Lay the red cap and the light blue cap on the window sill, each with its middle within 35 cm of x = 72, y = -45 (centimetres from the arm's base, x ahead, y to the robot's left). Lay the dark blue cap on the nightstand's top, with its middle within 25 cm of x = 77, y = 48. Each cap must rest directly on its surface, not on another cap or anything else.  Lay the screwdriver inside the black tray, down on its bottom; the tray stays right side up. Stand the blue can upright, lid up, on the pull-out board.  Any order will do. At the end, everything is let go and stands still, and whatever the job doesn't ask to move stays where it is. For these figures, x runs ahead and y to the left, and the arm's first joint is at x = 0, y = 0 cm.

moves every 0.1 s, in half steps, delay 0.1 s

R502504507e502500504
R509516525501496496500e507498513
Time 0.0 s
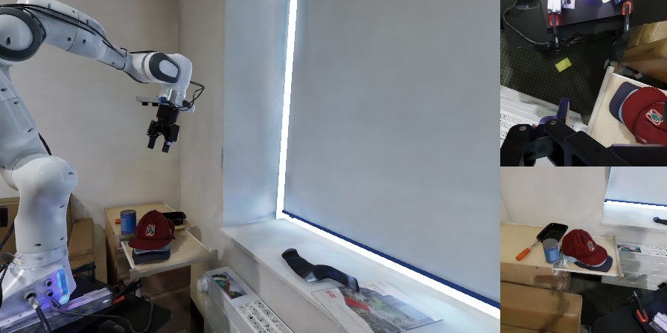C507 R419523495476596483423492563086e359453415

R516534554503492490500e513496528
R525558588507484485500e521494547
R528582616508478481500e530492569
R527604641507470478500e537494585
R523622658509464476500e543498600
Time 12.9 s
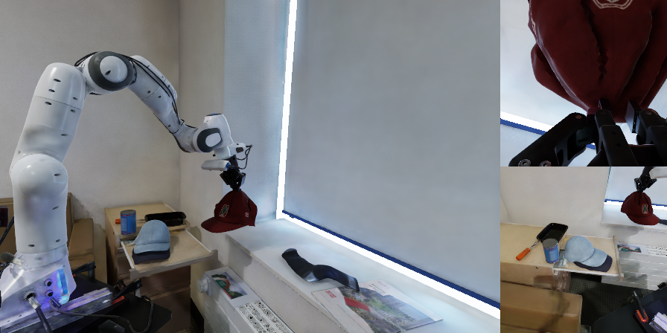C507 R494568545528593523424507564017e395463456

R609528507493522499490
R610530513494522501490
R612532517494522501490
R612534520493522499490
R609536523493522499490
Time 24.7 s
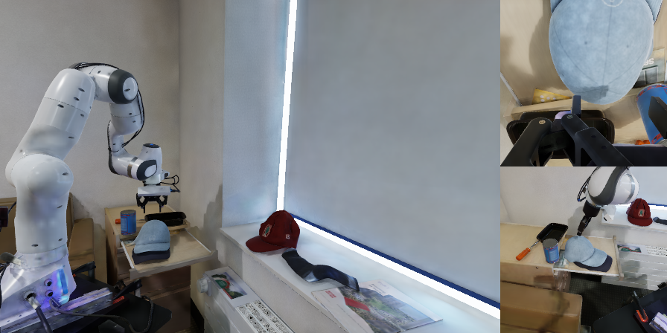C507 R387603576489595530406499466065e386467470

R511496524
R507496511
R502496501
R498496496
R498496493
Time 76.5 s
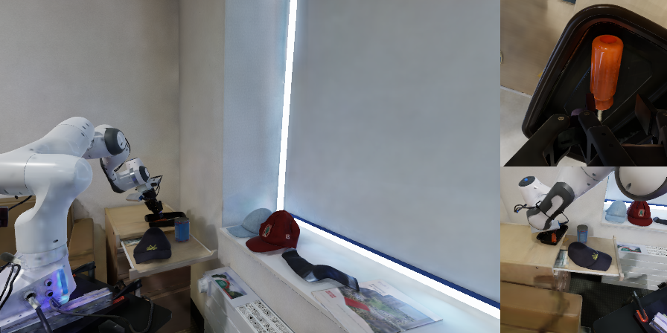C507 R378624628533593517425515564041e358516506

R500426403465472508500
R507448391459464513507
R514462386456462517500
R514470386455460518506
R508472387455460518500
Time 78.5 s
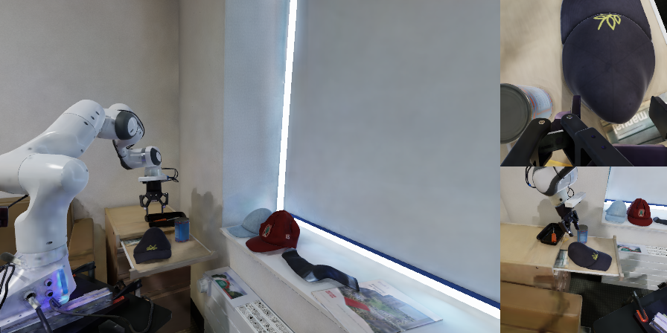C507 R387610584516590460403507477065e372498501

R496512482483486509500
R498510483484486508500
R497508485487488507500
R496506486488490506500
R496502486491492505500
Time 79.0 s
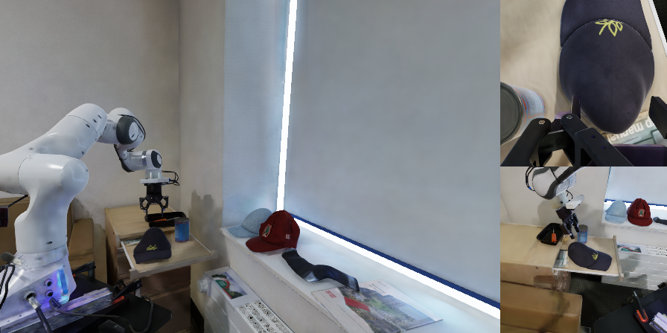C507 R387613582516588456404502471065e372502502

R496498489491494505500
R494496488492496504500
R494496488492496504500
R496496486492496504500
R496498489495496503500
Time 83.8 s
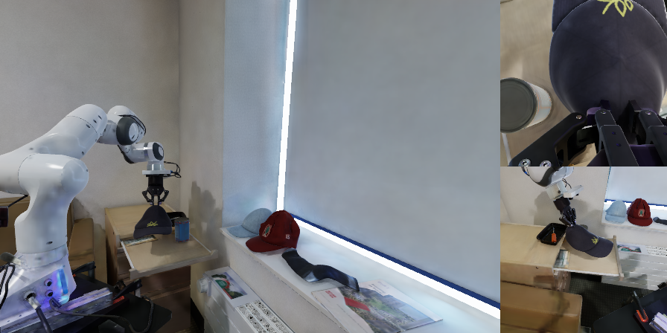C507 R387602585514588455404501472017e372503502

R498466468492496501490
R498466470492496501490
R498466470492496501490
R499466472492496501490
R498466473492496501490
R497470478494496501490
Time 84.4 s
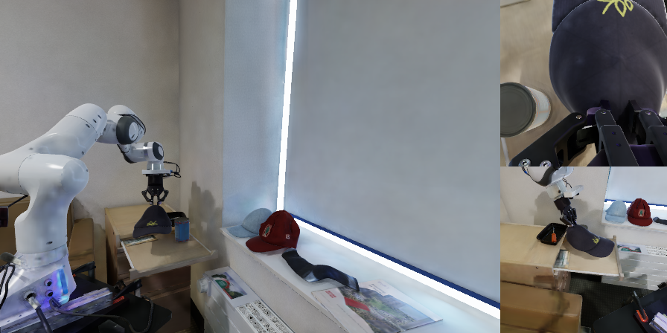C507 R387601584514587453404500472017e372502502

R500478484
R500488490
R502498494
R504504498
R503506502
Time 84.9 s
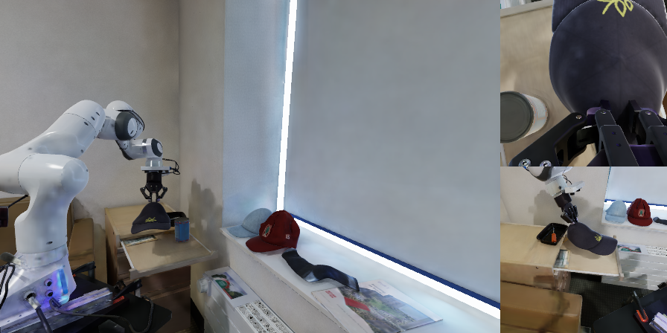C507 R387597581514586451404499470017e372498501

R503506505
R505504507
R505504507
R504504508
R504504508
R501504508
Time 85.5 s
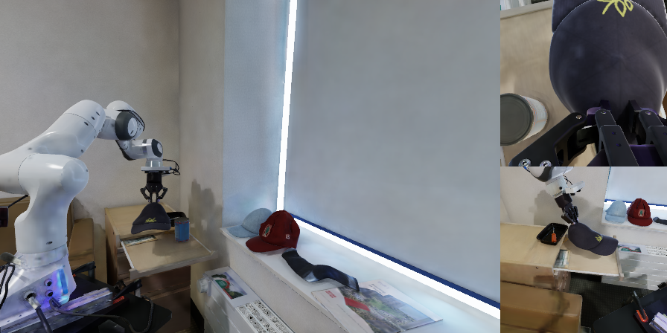C507 R387597580514586451405499470017e372498501

R501504508
R499504507
R499504507
R499504507
R499504507
R501504506
R501504506
R500502503
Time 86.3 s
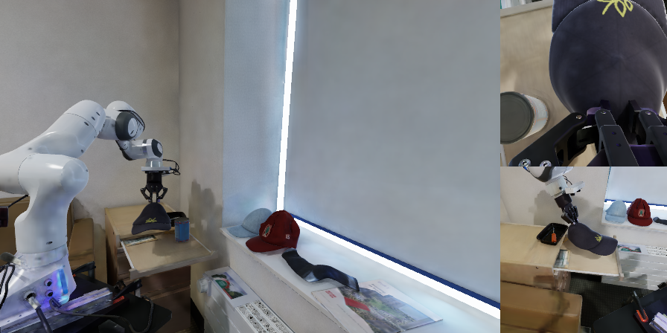C507 R387598581514586452405499470017e372498501

hold
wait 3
R494498501500494500490
R490498503500488500490
R479496507500476500490
R471494508500466500490
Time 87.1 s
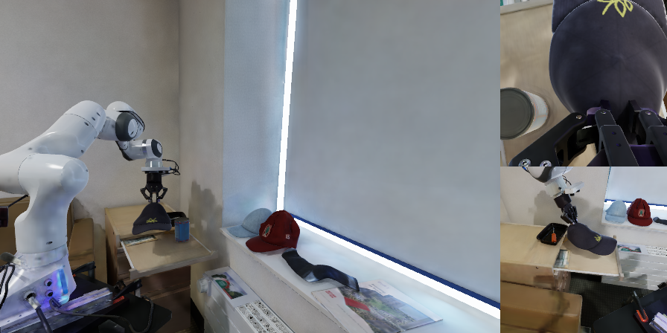C507 R387598582516587452405499467017e372499501

R462492506500456500490
R456490504498448499490
R456488498498444499490
R457484494498444499490
R459478491498444499490
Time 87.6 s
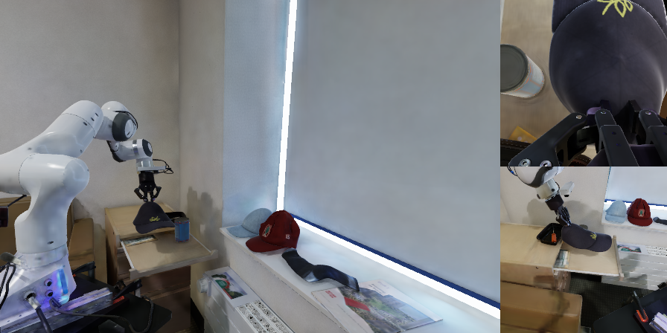C507 R379598587528587459418499443017e367498501

R463474489498444499490
R463474489497444498490
R463476489497444498490
R461480492497442498490
R460480496498442499490
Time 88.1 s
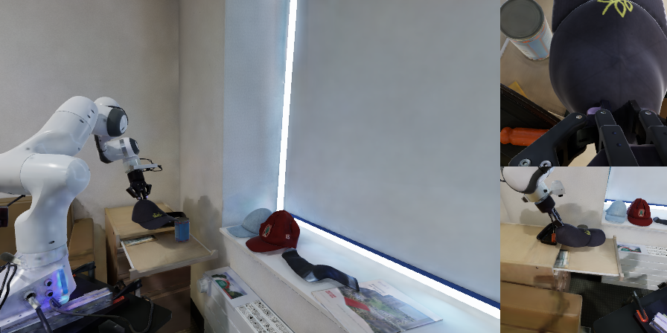C507 R371596590540587471442499418017e363494499

R459482501498442499490
R458482502498444499490
R455482508497444498490
R454482512497444498490
R454484517497444498490
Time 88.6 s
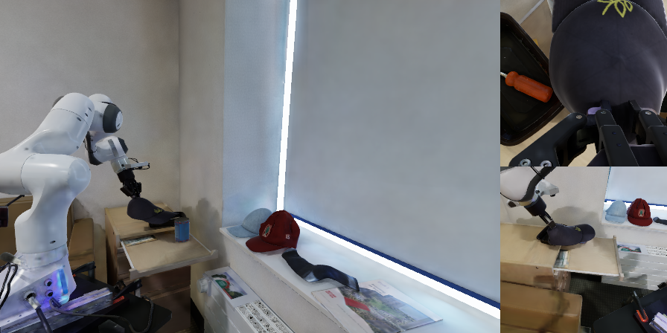C507 R361595596547587487474499403017e359491497

R453486521498442499490
R452488526498442499490
R451488527498444499490
R450488532498444496490
R447490535498444496490
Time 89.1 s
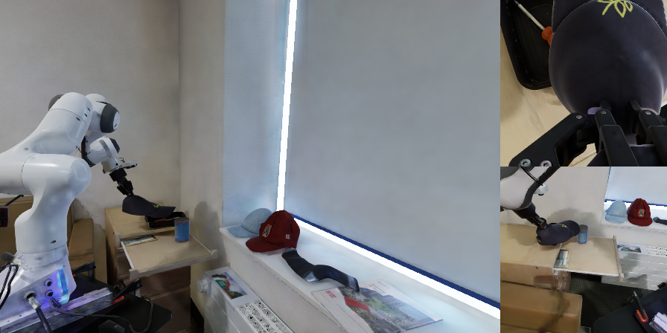C507 R351594604549587504509500400017e356490496

R446494539498444496490
R444500542498444499490
R444504545498444499490
R443506549498444499490
R442506554498444499490
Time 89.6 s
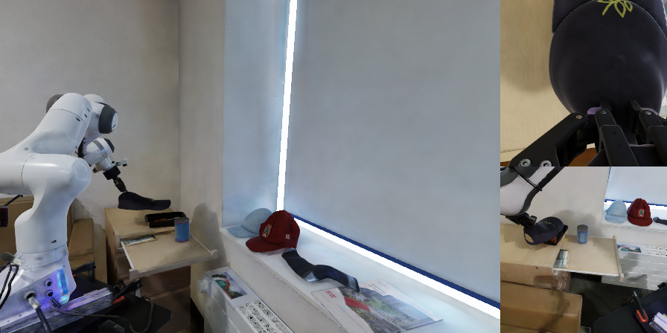C507 R340592613545587521543500410017e355491496

R440506557498444499490
R439504561498444499490
R438506563498444499490
R438506563497444500490
R439510564497444500490
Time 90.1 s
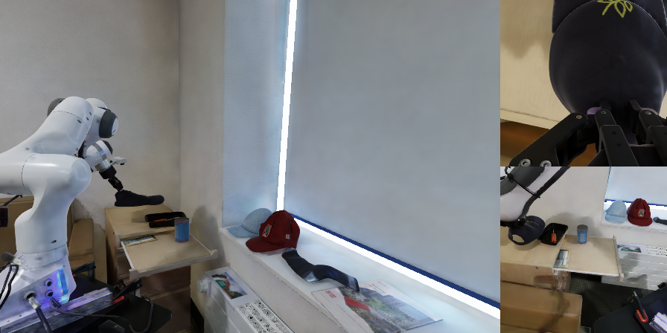C507 R329592624536586536571499430017e354495498

R451518556498444503490
R462526549499446504490
R478536534501450506490
R490540523501456506490
R494550511499468504490
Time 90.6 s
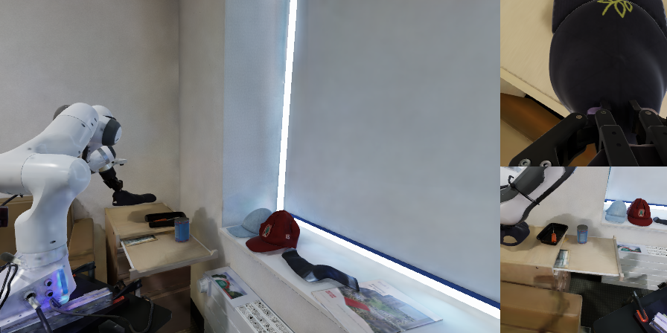C507 R321595633521587545590500457017e356501502

R496560502499478504490
R492566497498486503490
R491568495499492502490
R492568497
R496564499
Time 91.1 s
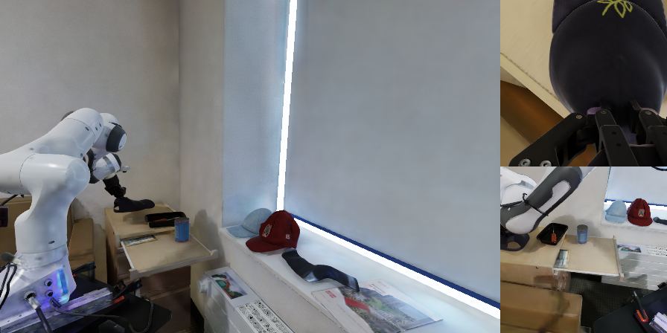C507 R322606633515588546594501467017e359506504

R498546503
R499542504
R498536506
R498534506
R495530506
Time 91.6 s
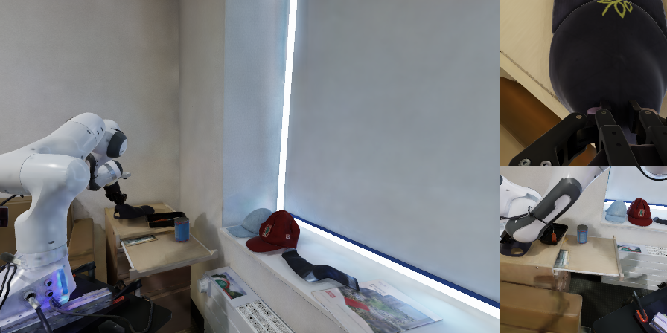C507 R323615633514588545595501468017e360511506

R493526505
R493524505
R493522505
R495520503
R495520503
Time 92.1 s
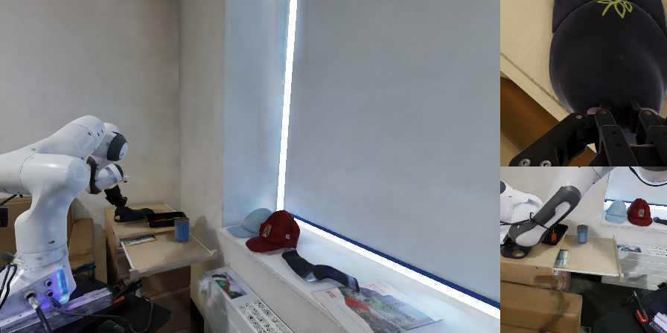C507 R323619633514588545595501468017e359515506

R495518503
R493514502
R494512501
R494510501
R493508499
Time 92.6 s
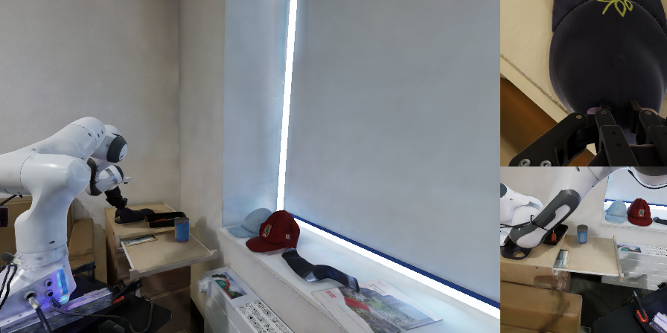C507 R323620634514588546595501469017e359516507

R493508499
R493508499
R493506499
R496504499
hold
hold
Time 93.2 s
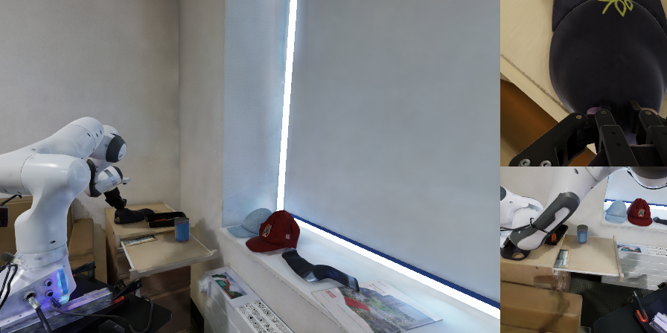C507 R322621634515587547595501468017e358516507

hold
hold
R501500498499500502533
R501500498499500502533
R501498498499500502533
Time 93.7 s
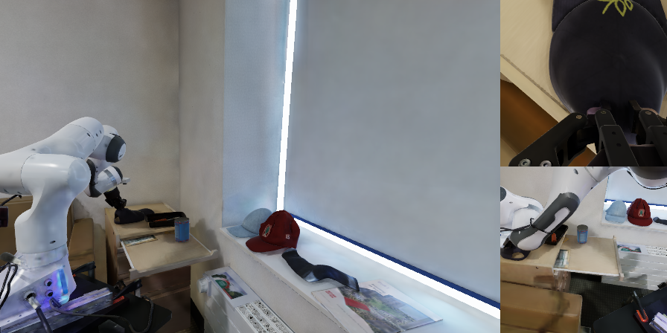C507 R322621634515587547595501468021e358516507

R501500498499500502525
R501482496499500502522
R499466492499500502513
R500432480499500502514
R500402464497500500509
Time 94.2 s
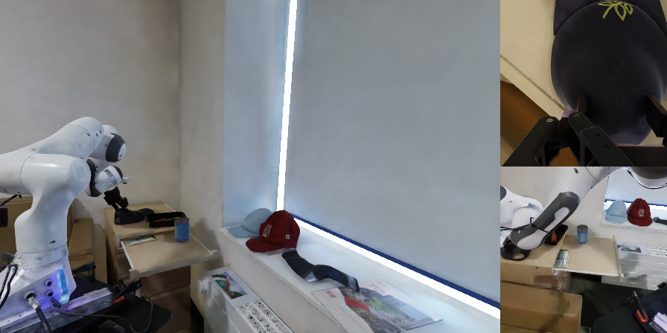C507 R322620635514587548595502468056e358515506

R504394440496500499508
R513400413494500498500
R520414394492500497500
R526426383491500498500
R527432381491500498500
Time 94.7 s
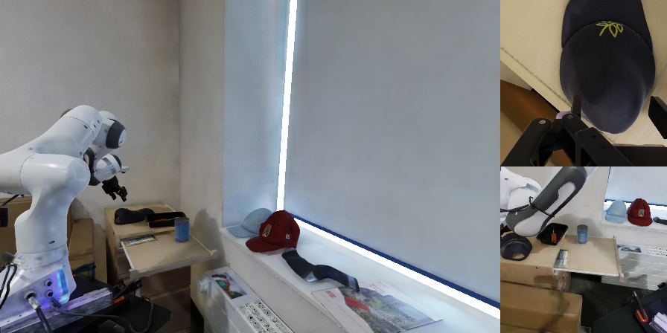C507 R322603631513586549595504468065e360502502

R527436381493500499500
R522446395494500498500
R519456408494500498500
R514468424
R510478436
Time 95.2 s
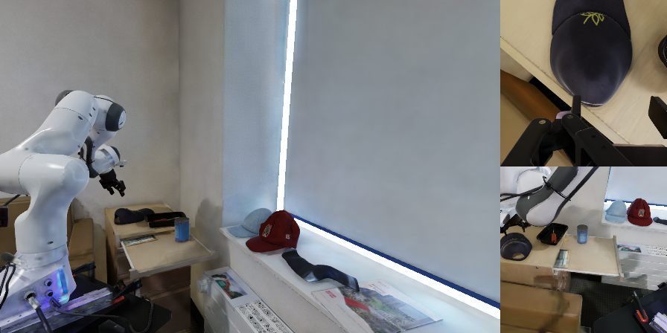C507 R325594619514586548595503468065e363487494

R507486449
R505490458
R504492465
R505492468
R504492472
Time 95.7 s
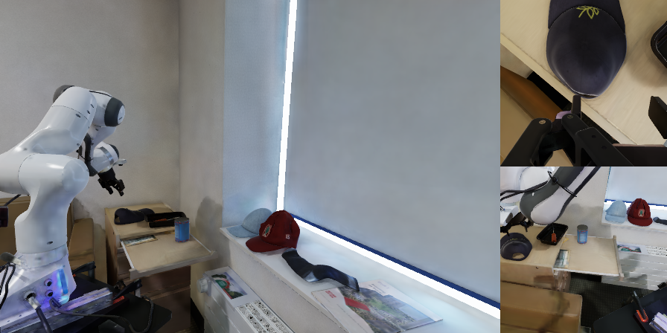C507 R325592615514587547595502468065e364483492

R503494480
R500498487
R499500494
hold
R499504504
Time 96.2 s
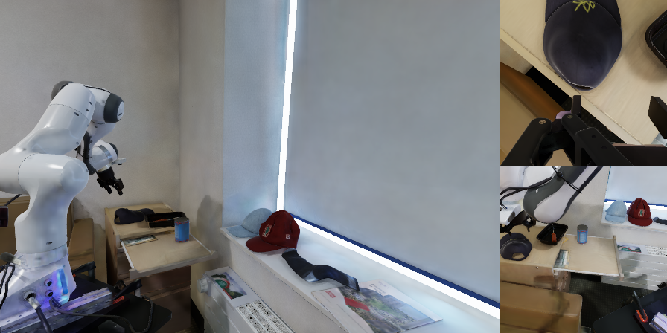C507 R326591612514587546595502468065e364481490

R499502507
R499502507
R498502506
R498502506
R498502506
R498502506
R498502506
R498502506
R498502506
R498502506
R498502506
R498504506
R498504503
R498502503
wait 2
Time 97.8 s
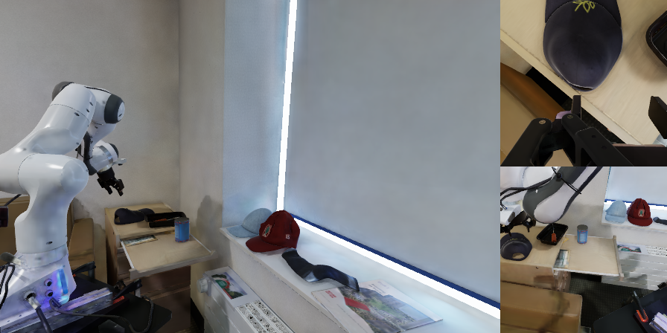C507 R326592612514587546595502468065e364481490

hold
hold
hold
hold
hold
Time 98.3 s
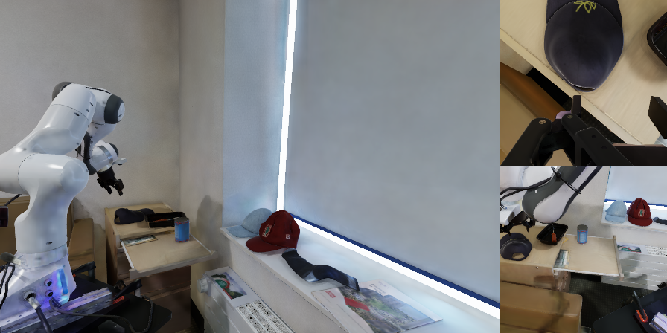C507 R326591612514587546595502468065e364481490

hold
hold
hold
hold
hold
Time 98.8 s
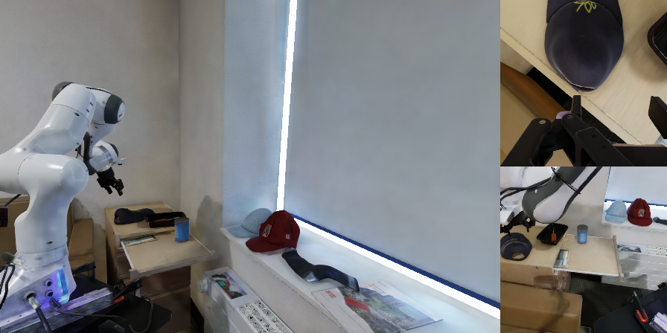C507 R326591612514587546595502468065e364481490

hold
hold
hold
hold
hold
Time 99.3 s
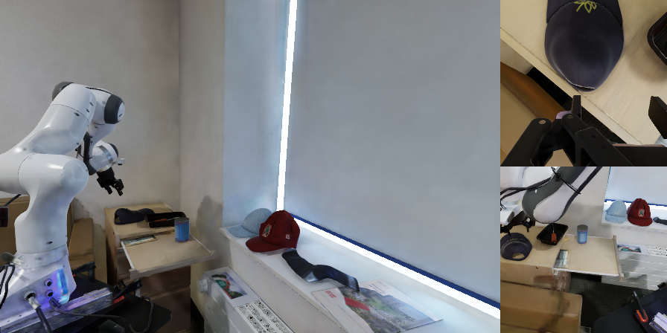C507 R326591612514587546595502468065e364481490

done
